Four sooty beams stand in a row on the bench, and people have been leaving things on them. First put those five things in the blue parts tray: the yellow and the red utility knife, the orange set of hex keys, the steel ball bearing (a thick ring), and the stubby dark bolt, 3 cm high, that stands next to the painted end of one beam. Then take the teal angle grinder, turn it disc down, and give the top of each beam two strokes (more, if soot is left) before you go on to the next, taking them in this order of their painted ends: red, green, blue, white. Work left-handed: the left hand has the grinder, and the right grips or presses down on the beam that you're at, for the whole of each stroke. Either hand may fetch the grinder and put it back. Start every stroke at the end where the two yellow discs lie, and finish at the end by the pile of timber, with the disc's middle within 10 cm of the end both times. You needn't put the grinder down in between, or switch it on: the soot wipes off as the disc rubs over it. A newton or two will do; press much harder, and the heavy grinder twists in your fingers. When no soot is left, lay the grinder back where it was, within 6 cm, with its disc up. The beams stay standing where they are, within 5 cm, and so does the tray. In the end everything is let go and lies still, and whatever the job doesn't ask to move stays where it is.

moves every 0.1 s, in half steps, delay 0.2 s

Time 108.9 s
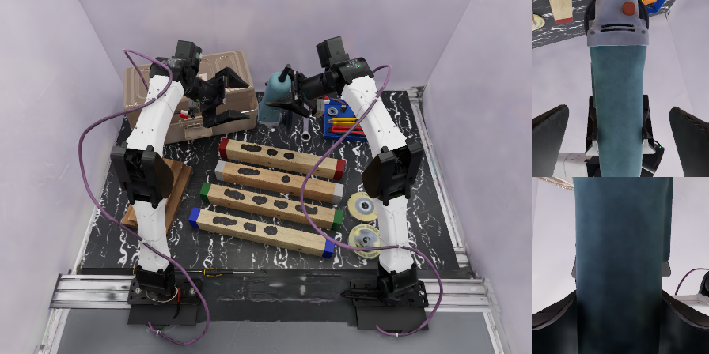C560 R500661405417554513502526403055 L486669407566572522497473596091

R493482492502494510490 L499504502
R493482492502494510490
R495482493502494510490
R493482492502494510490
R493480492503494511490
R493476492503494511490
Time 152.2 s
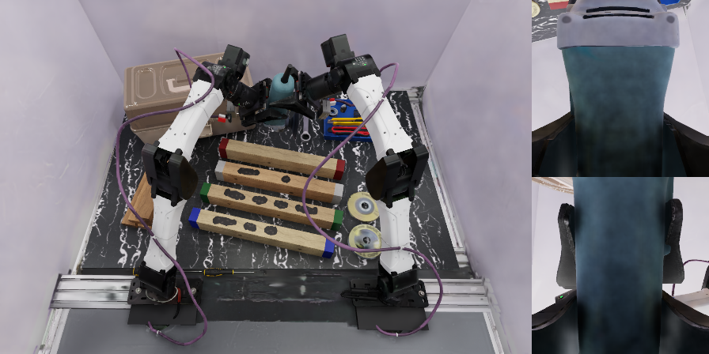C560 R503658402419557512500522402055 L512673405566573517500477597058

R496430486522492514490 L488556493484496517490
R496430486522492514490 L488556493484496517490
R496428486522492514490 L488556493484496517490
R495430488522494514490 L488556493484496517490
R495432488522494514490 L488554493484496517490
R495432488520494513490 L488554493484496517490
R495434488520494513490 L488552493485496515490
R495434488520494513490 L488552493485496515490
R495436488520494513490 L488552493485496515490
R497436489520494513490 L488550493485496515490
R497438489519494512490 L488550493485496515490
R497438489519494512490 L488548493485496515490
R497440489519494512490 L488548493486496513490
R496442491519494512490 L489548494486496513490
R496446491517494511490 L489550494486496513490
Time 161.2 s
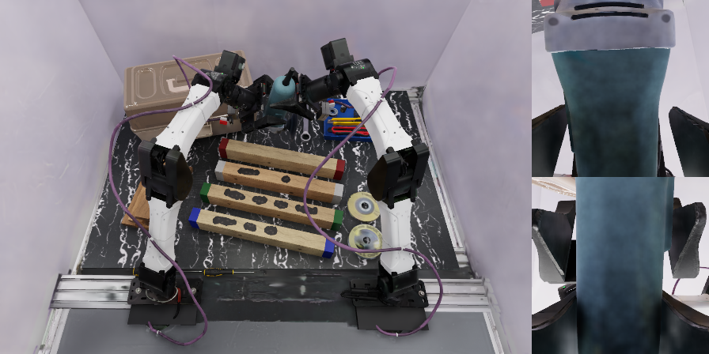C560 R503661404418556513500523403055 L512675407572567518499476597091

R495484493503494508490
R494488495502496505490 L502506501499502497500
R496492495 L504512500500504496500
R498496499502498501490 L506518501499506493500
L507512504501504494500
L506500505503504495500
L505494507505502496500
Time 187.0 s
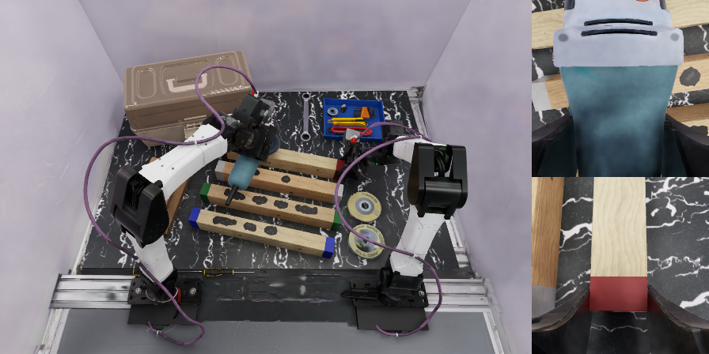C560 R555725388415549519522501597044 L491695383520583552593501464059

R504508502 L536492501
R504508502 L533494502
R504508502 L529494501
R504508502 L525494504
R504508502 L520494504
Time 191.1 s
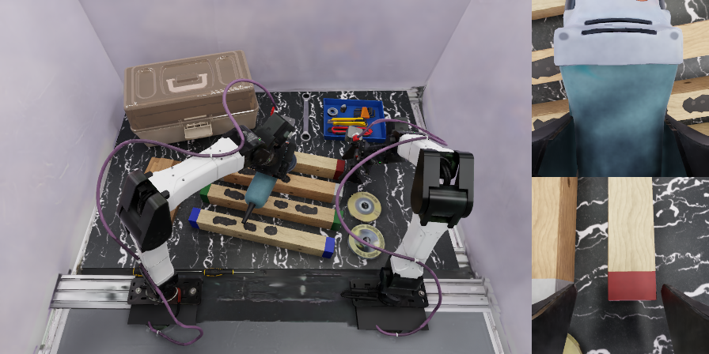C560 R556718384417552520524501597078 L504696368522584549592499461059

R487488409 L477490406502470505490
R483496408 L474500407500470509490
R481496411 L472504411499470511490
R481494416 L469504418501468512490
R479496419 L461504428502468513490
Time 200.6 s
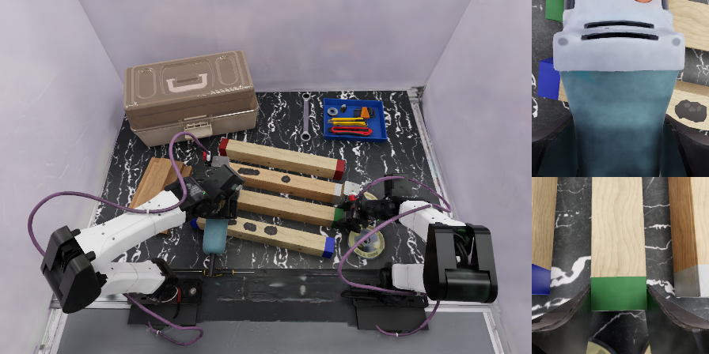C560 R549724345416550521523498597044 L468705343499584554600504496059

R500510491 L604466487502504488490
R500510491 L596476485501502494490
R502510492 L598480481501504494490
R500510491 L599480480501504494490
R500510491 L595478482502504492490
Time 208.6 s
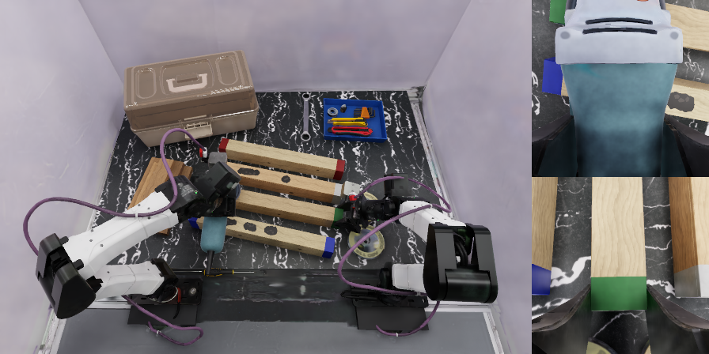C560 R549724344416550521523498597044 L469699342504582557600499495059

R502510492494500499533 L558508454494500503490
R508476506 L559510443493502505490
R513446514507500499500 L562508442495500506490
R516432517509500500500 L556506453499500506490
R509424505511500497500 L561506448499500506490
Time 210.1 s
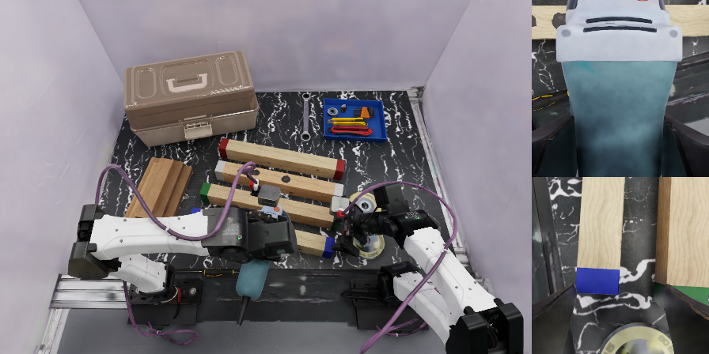C560 R543714326423562513518501598078 L498688312520583552597492476059

R495494502501512494500 L499528511505494516490
R495492502503510495500 L502526510505494516490
R493492501505510496500 L502526510504496514490
R492492503504508497500 L501518507503496511490
R493492505505508498500 L496510503501498507490
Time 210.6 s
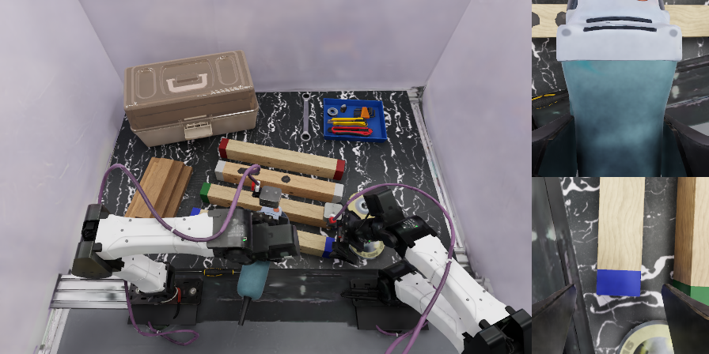C560 R542715321427567513519503598078 L498690312516583554597496477059

R495490513504508500500 L495502502
R498488517506508501500 L494500503
R497488519505506503500 L492498503
R497486519507506504500 L493500501
R495486518507504504500 L493500501
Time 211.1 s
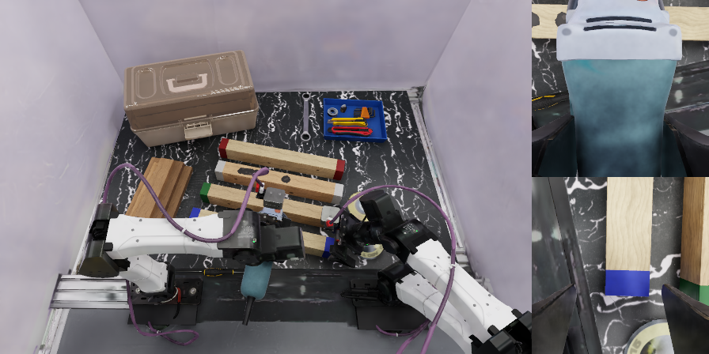C560 R541716320429569513521502598078 L499691313513583554598499479059

R495486518507504504500 L496500500
R495486518507504504500
R494486515509502505500
R495486513507500504500
R495490509505500503500
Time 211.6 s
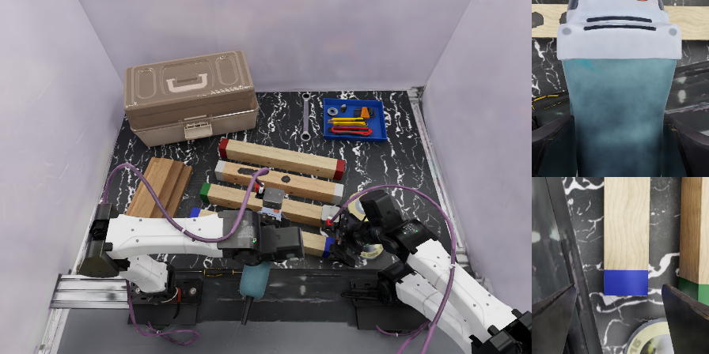C560 R541716320429569515522502597078 L498691313512583554598500479059

R496492507
R497492505
R498494504
R499494502
R499494502
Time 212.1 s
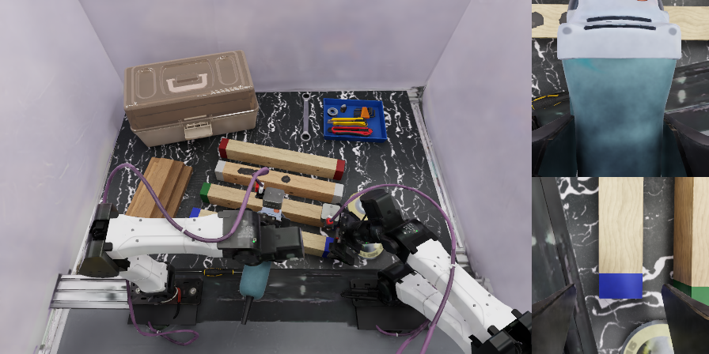C560 R541715321428568516523501597078 L498691313512583554598500479059

R499494502
hold
hold
hold
hold
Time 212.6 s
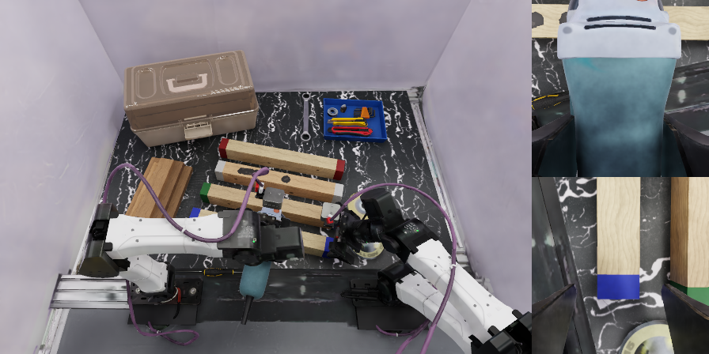C560 R541714322428567517523500597078 L498691313512583554598500479059

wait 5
R496516503502500501500 L526514493508508497490
R494528508505500503500 L554528488514516496490
R494528508505500503500 L553526489514516496490
R498548504 L572532484510520494490
R499556502 L581532479505522494490
R502568496 L587534480505526496490
R502570492496500498500 L597532479505530496490
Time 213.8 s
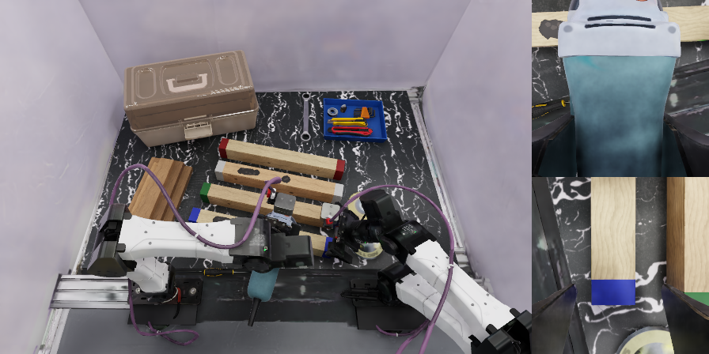C560 R540716323427566519523498597078 L504695312516581557596501473059

R504548493 L597518479503526490490
R504528493495500497500 L593504479503520486490
R503516495 L569492480501514485490
R503514495 L546486481500510487490
R503514495496500498460 L528484485500508487490
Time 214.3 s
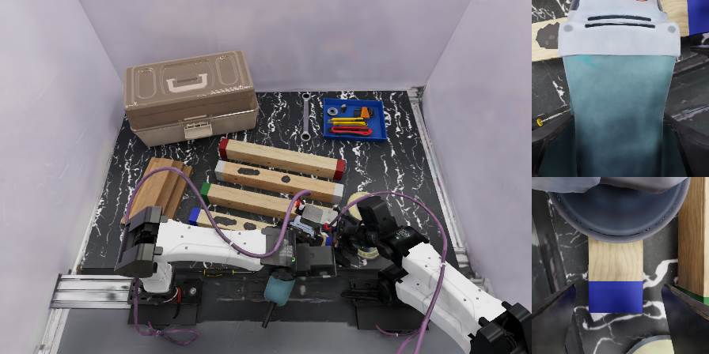C560 R541723323427567518523499597078 L517702310519580556592505462059

R503514495496500498460 L520486488499506488490
R501514494498500499460 L510502489500506491490
R502514496498500499460 L499516488499506493490
R502512496498500499460 L494526490498504495490
R502512496498500499460 L488536489497504494490
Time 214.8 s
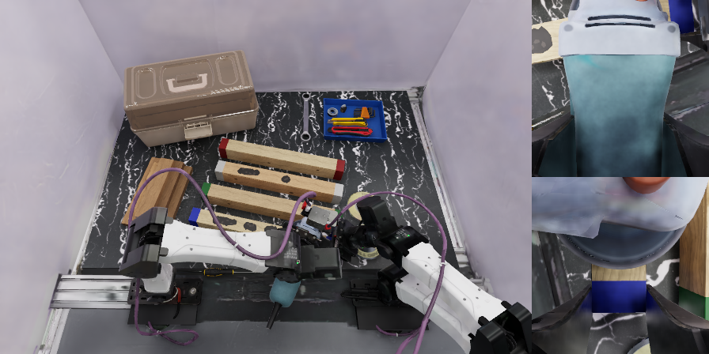C560 R541724322428567517523499597044 L520702310521580556591504460059

R502514496 L478532491496504495490
R502516496 L476528490494504495490
R502516496 L466524491495502497490
R502516496 L458520494496498500490
R502516496 L449518498496494503490
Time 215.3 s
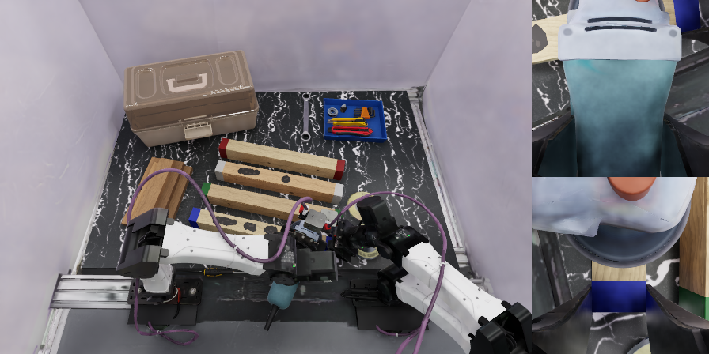C560 R541724322428567517523499597044 L519707309523579556591502459059

R502516496 L439518504499490506490
R502516496 L421516513502486510490
R502516496 L407514521506484514490
R502516496 L382516526509478518490
R502516496 L364518530509474521490
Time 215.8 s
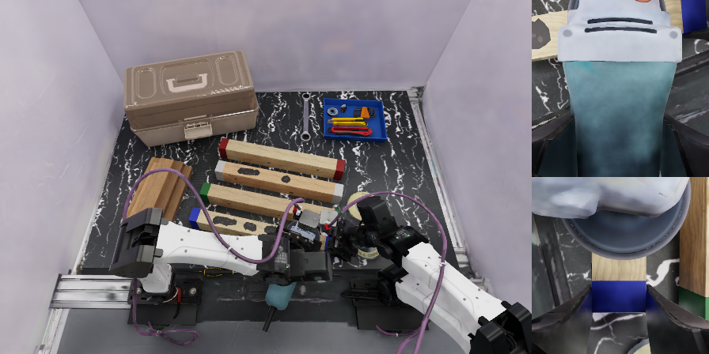C560 R541724322427567517523499597044 L517707310524579557593499463059

R502516496 L365518529507474522490
R502516496 L359518528506474523490
R503516495 L355520526505474525490
R503516495 L364522521505478525490
R503516495 L361524519505478525490
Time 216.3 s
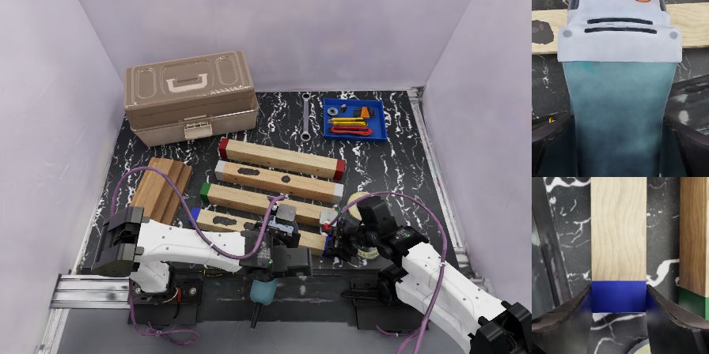C560 R541724322427567517523499597044 L503707314514578561597502475059

R503516495 L352526519505476530490
R503516495 L360526517505478530490
R503516495 L351526517503476533490
R503516495 L344526517504476536490
R503516495 L350528514502478535490
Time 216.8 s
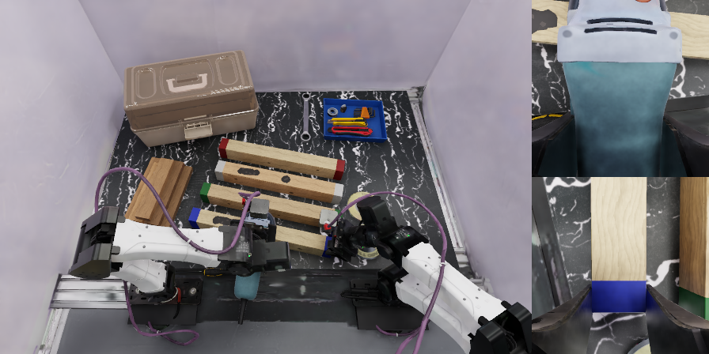C560 R540724322427566517523499597044 L491707317507578563599502487059

R503516495 L340528513501476537490
R503516495 L335528513501476541490
R503516495 L359528507500482538490
R503516495 L369528504499484540490
R503516495 L364530501496484541490
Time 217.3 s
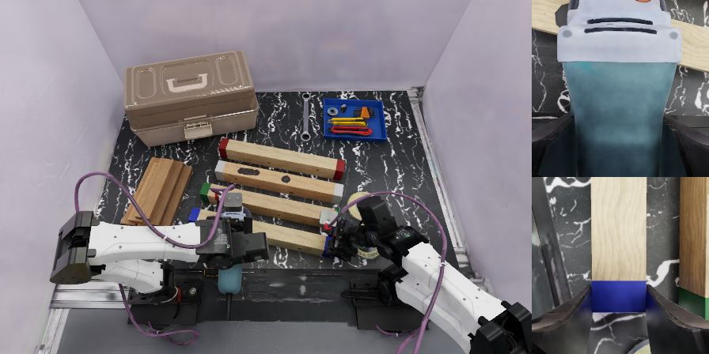C560 R540724322427566517523499597044 L476707320497578563600502501059

R503516495 L354532502494480537490
R503516495 L349532500491480538490
R503516495 L359532494489484542490
R503516495 L380532484487492543490
R503516495 L427508484490500536490
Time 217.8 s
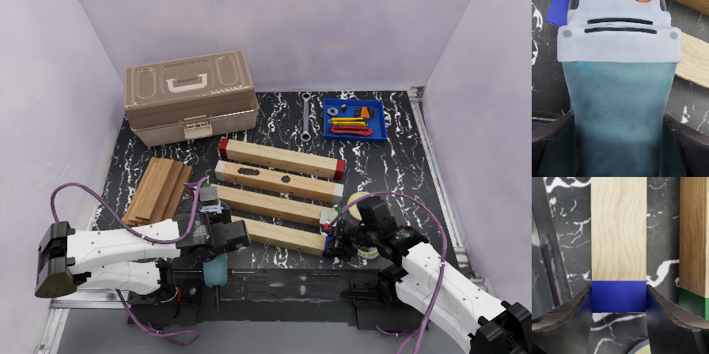C560 R540724322427566517523499597044 L461707325487577562598503517059

R503516495 L462484487496506529490
R505516496 L479470489499508527490
R505516496 L507458488501514523490
R503516495 L533454488504518518490
R503516495 L540462489505518516490
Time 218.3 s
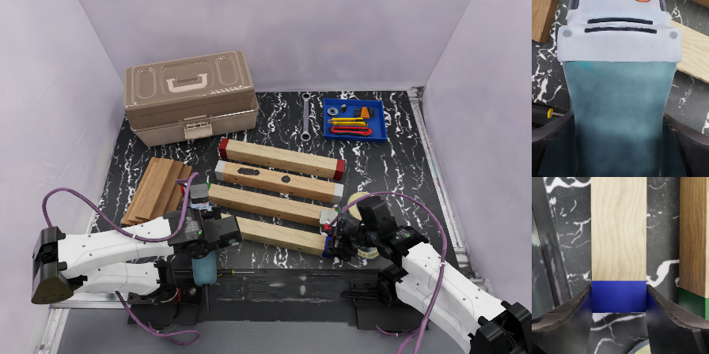C560 R540724322427566517523499597044 L456704324482577561598509518059

R503516495 L549474489505518512490
R505516496 L549486489505518507490
R505516496 L544494489505516507490
R503516495 L555498486503520504490
R503516495 L563498483501522503490
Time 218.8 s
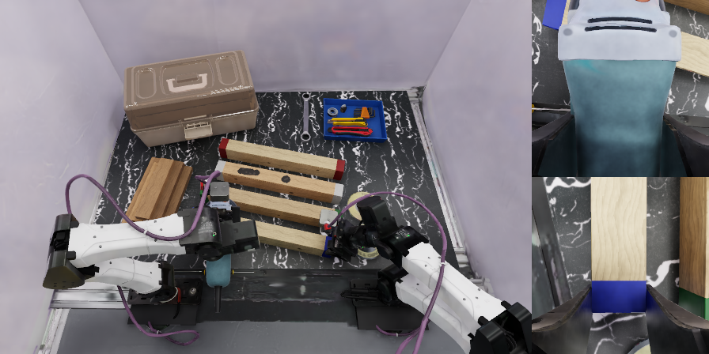C560 R540724322427566517523499597044 L470697322492577563600506506059

R503516495 L566500483500522500490
R505516496 L547502484501518503490
R505516496 L538506484498516504490
R503516495 L530506482497514505490
R503516495 L527506483495514504490
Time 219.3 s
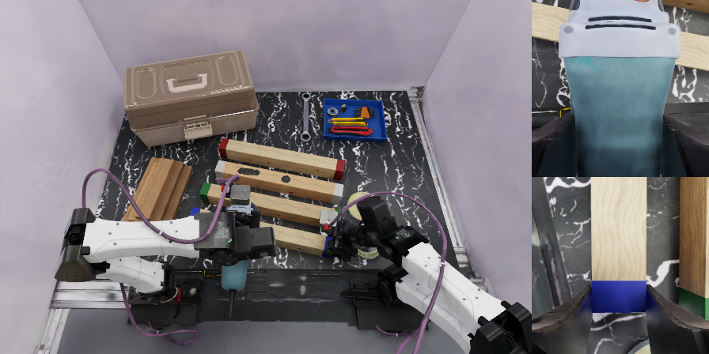C560 R540724322427566517523499597044 L482696319502577564600501496059

R503516495 L529506479495512502490
R505516496 L526506480495512502490
R505516496 L525508479493510501490
R505516496 L523508478493510501490
R503516495 L523510478493510501490
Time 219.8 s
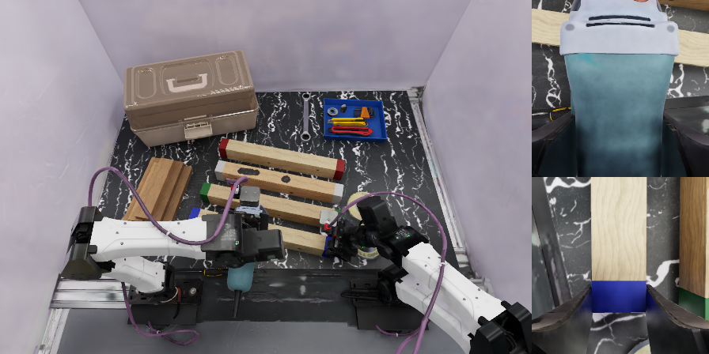C560 R540724322427566517523499597044 L487695318505577564600501491059

R503516495 L524508476493510501490
R503516495 L521508477491510500490
R505516496 L517508480491508500490
R505516496 L512510481493508501490
R503516495 L507510483493506501490
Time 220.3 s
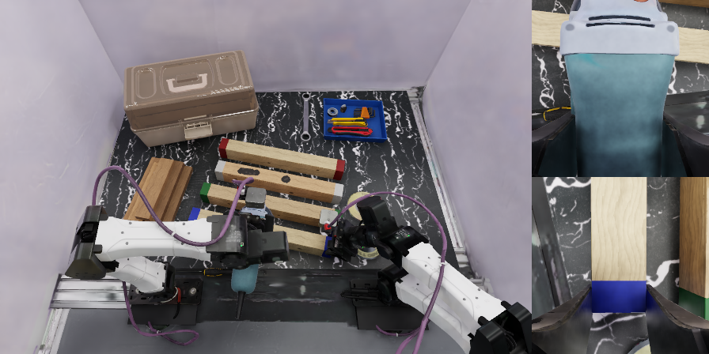C560 R540724322427566517523499597044 L490695317507577563599500488059

R503516495 L507510483495506502490
R503516495 L507510483493506501490
R505516496 L506510485495504502490
R505516496 L507508488496504500490
R503516495 L504506493
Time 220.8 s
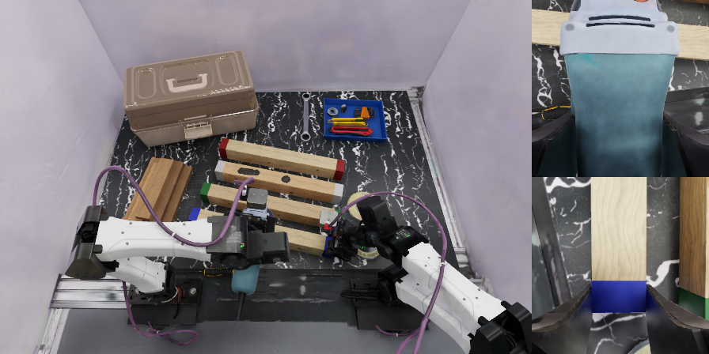C560 R540724322427566517523499597044 L491695316508578562599500487059

R503516495
R503516495
R505516496 L496500503
R505516496 L495500502
R505516496 L495500502
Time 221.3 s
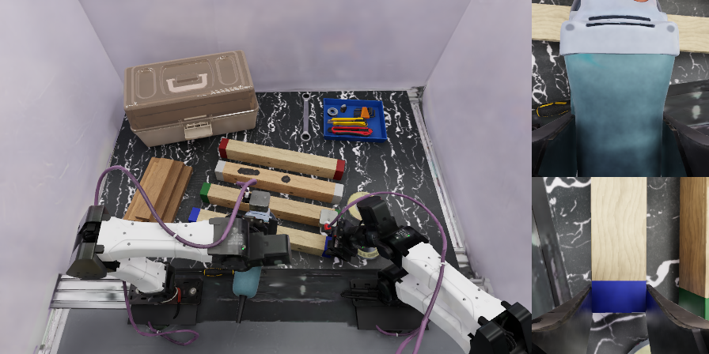C560 R540724322427566517523499597044 L492696315510579561599499485059

R503516495 L495500502
R503516495 L495502502
R503516495 L495502502
R505516496 L495502502
R505516496 L495502502
R505516496 L527498501506506497490
R503516495 L556496500513512493490
R503516495 L585494502519518490490
R503516495 L607494493514522487490
R505516496 L620488486509524482490
R505516496 L626478483503524477490
R505516496 L600472487503518477490
R503516495 L601470485500520478490
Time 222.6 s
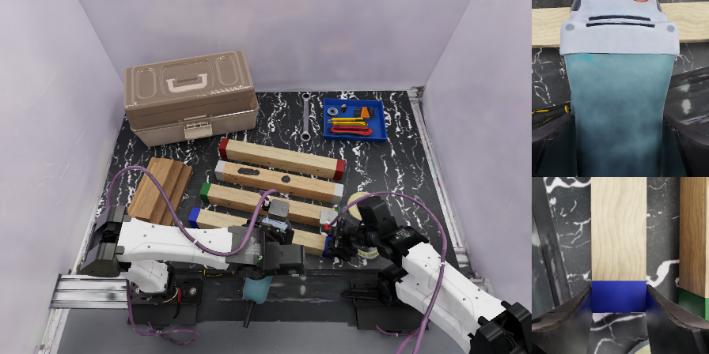C560 R540724322427566517523499597044 L502700312516578560596501473059

R503516495 L604472482500522479490
R503516495 L610472479500522479490
R505516496 L616472477497518476490
R505516496 L613468474494514472490
R505516496 L581482479495510475490
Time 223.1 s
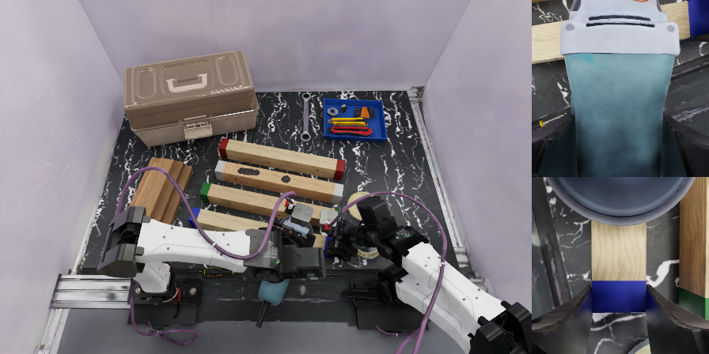C560 R540724322427566517523499597044 L514700310524577559593500462059

R503516495 L550498486495506479490
R503516495 L528506490494504481490
R503516495 L515518492494504486490
R505516496 L506520492493504487490
R505516496 L505512491492504485490
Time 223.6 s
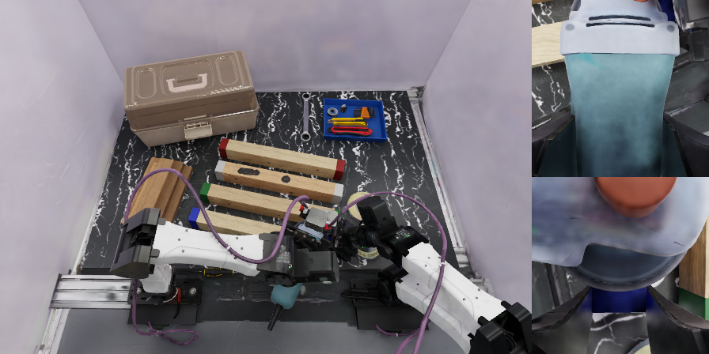C560 R540724322427566517523499597044 L521702309528577557591498458059

R505516496 L505496494492500480490
R503516495 L496492495491496482490
R503516495 L487492500493492487490
R503516495 L478492504496488491490
R505516496 L459492514498484495490
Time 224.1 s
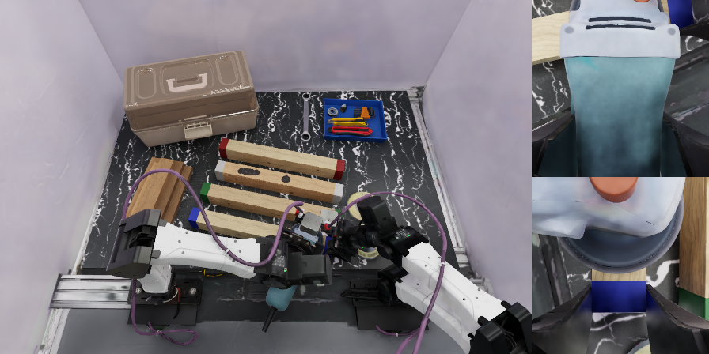C560 R540724322427566517523499597044 L519707308528577557591498458059

R505516496 L440494523504480497490
R505516496 L414498530504474502490
R503516495 L395502535505470507490
R503516495 L399504537505470507490
R503516495 L392506538506468510490
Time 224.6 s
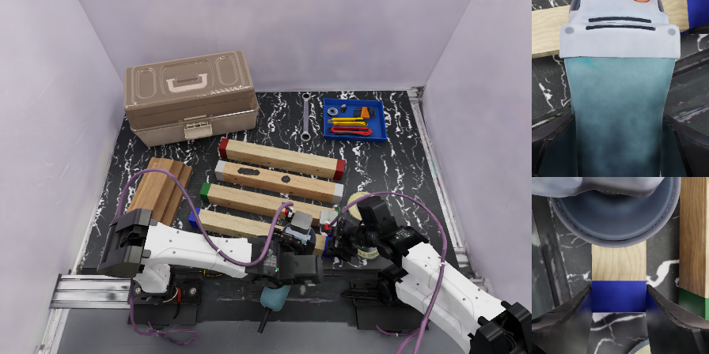C560 R540724322427566517523499597044 L513707309526577558593496464059

R505516496 L388508536505468512490
R505516496 L393510532507470513490
R505516496 L383512533507470517490
R503516495 L376514534508470520490
R503516495 L380514534508472520490
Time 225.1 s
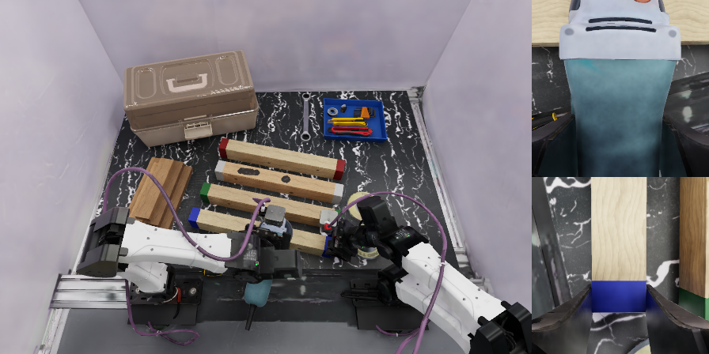C560 R540724322427566517523499597044 L499707313517578561597497477059

R503516495 L371516534508470523490
R505516496 L363516532507468526490
R505516496 L371518530507472526490
R505516496 L363518529505470530490
R505516496 L356520528504470531490
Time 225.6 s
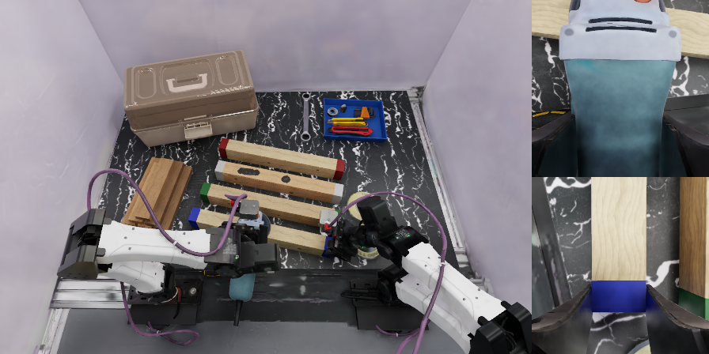C560 R540724322427566517523499597044 L486707316508577563600496492059

R505516496 L363520525504472531490
R505516496 L356522524500472534490
R505516496 L353522522499472536490
R505516496 L361522519497476535490
R505516496 L375524509495480536490
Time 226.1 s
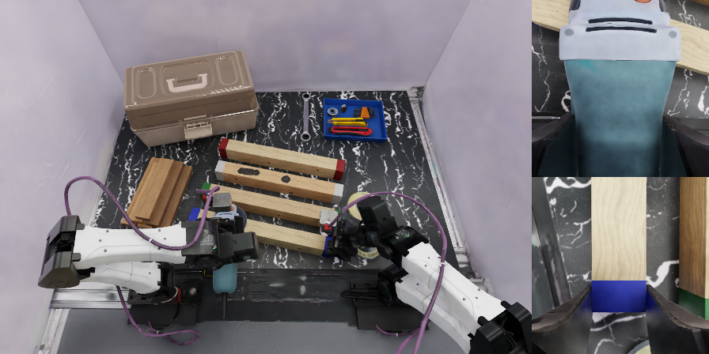C560 R540724322427566517523499597044 L471708321499577564600496507059

R505516496 L394524500494486537490
R505516496 L443488501499496531490
R505516496 L482452504507502526490
R505516496 L522428496508514523490
R505516496 L559412490509522518490
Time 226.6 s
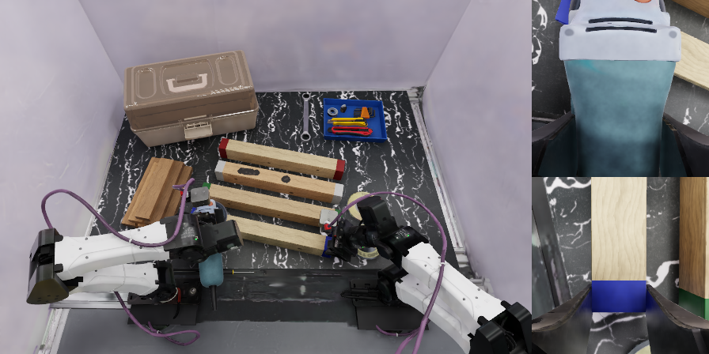C560 R540724322427566517523499597044 L460707324490577563598498518059

R505516496 L587422489511526506490
R505516496 L591440491511524501490
R505516496 L569462493509520505490
R505516496 L538476500508512511490
R505516496 L531480501506510510490
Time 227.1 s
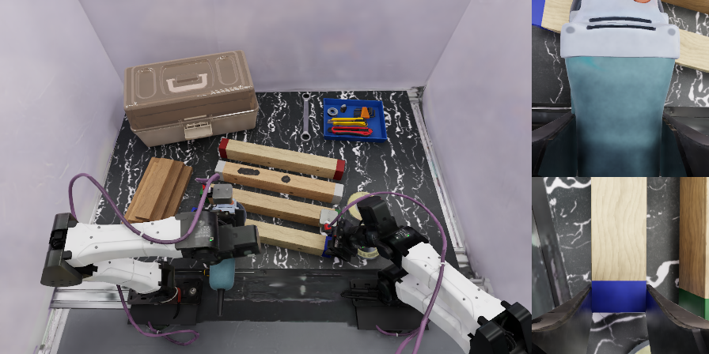C560 R540724322427566517523499597044 L473696320499577563600499503059

R505516496 L530480500505508507490
R505516496 L530478498504510505490
R505516496 L531480496503508504490
R505516496 L527482496501508503490
R505516496 L524484497501506503490
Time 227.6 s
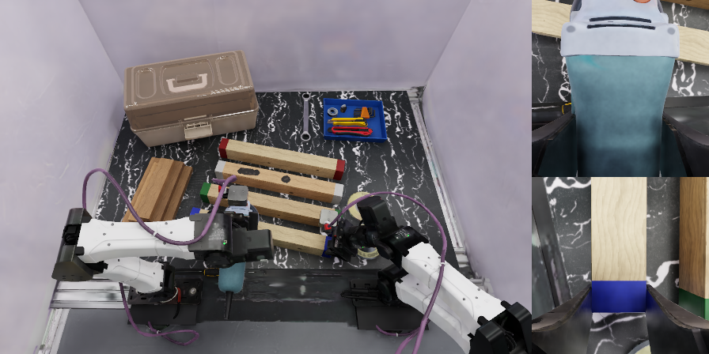C560 R540724322427566517523499597044 L481693318503577563600500495059

R505516496 L522488496501506503490
R505516496 L523488494500506500490
R505516496 L526488493
R505516496 L526488493498506499490
R505516496 L523490494
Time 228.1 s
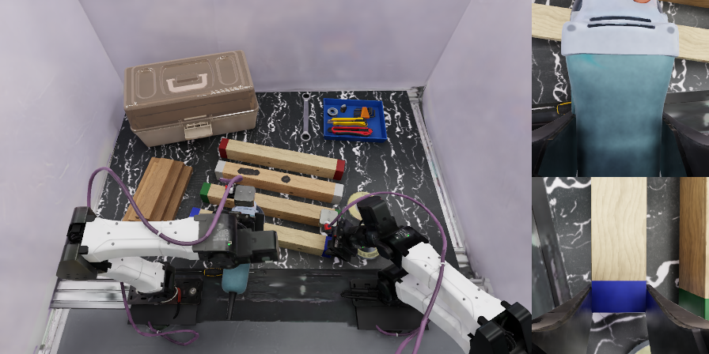C560 R540724322427566517523499597044 L484692317505577563600500491059

R505516496 L518492496
R505516496 L513492498
R505516496 L511492497
R505516496 L511492497
R505516496 L510494498
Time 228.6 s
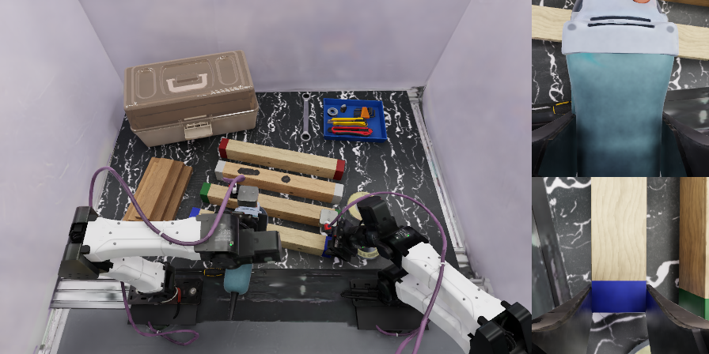C560 R540724322427566517523499597044 L486691317507577563599500490059

R505516496 L505496498
R505516496
R505516496
R505516496
R505516496
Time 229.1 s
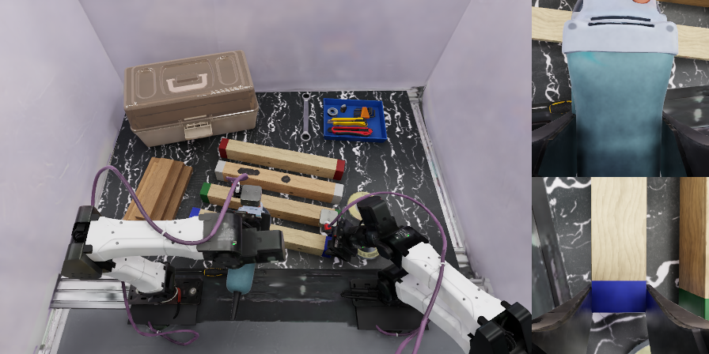C560 R540724322427566517523500597044 L488691316508578563599499489059

R505516496
R505516496
R505516496
R505516496
R505516496497500496535
R505516496497500496535
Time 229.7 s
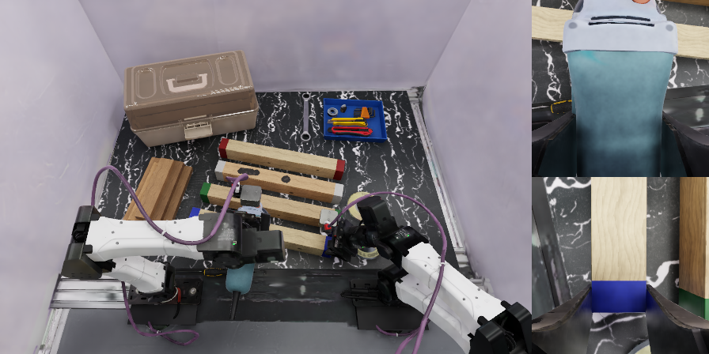C560 R540724322427566517523500597044 L487691316507578563599500489059

R505516496497500496533
R504508497
hold
hold
hold
